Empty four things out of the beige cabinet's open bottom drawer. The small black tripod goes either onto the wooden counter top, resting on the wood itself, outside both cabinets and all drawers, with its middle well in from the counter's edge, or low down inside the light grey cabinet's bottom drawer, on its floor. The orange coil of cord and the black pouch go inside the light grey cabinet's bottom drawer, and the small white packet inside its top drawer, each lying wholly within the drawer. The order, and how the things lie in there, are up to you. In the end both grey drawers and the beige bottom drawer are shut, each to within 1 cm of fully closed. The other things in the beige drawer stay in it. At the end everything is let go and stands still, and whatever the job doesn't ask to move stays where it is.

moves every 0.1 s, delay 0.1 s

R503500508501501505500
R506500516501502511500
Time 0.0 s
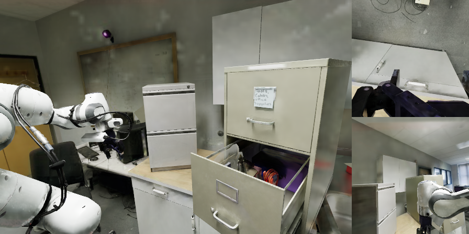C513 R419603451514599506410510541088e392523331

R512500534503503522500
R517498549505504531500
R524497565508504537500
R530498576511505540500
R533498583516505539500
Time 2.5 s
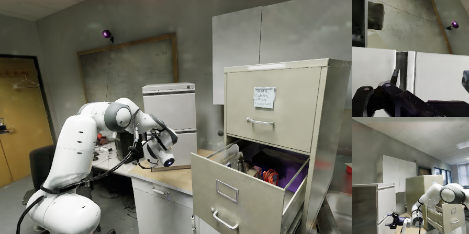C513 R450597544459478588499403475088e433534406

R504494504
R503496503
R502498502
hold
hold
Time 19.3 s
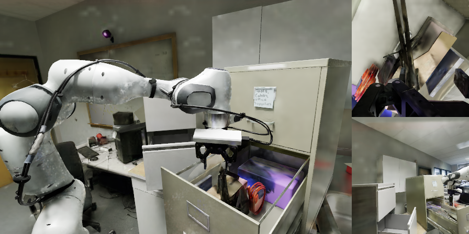C513 R535586390500600507404498528070e417516359

R530503517501486498500
R521501510500492498500
R513500505500496499500
R509500503
R507500503
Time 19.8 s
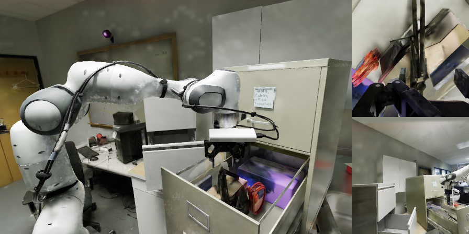C513 R542587394500600509401499513070e425517362

R506501502
R505502503
R504502502
R502501501
hold
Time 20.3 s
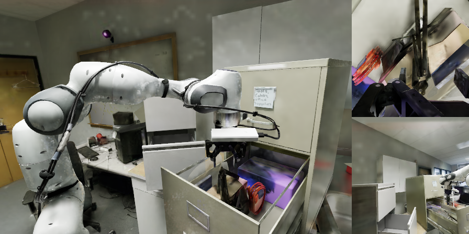C513 R544587395500600508401499512070e427517363

hold
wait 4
R499512500503501500500
R499523500506501501500
R499542499511501501500
R499556497514501502500
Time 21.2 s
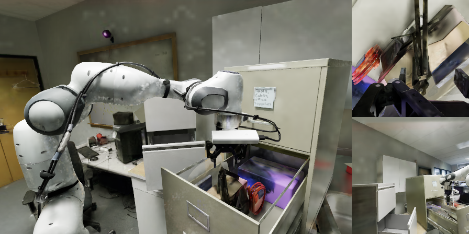C513 R544589396499599512401497512070e427517363

R499564496515501502500
R498565495515502502500
R498555498511502501500
R498545501507501500500
R498535504503501499500
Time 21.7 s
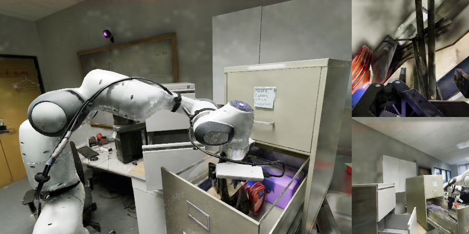C513 R544610395495595530401491513070e431518363

R498528507
R498519505500501498460
R498512505500500498460
R497507503500500498460
R498504502500500498460
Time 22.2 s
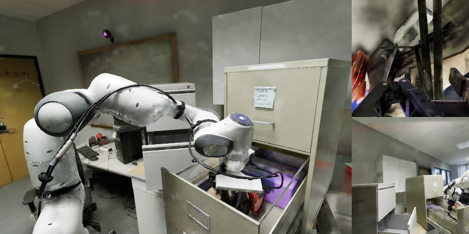C513 R544617397495595531401491513054e433519363

R498504501500500498460
R497504501500500499461
R496504501500500499469
R496504501500500499469
R496504501500500500469
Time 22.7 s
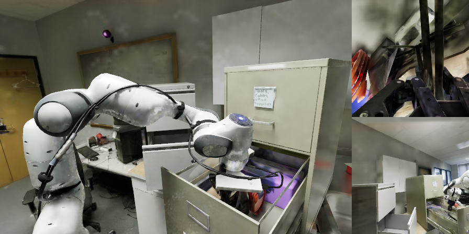C513 R544618397496595531401492513032e433518363

R496504501
R496504501
R496504501
R496504501
R496493501
